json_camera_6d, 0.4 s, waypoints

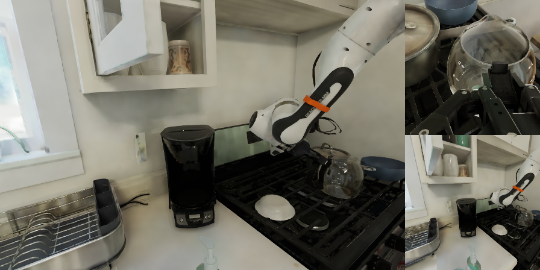R 481 106 775, 87 47 16, 6 22 -97, 29. Camera 465, -4 -97 -23
{"arm": {"position": [0.481, 0.106, 0.775], "rotation": [0.492, -0.856, -0.158, 0.061, 0.215, -0.975], "gripper": 0.029}}

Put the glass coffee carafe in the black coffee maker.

{"arm": {"position": [0.452, 0.053, 0.760], "rotation": [0.488, -0.858, -0.161, 0.055, 0.215, -0.975], "gripper": 0.000}}
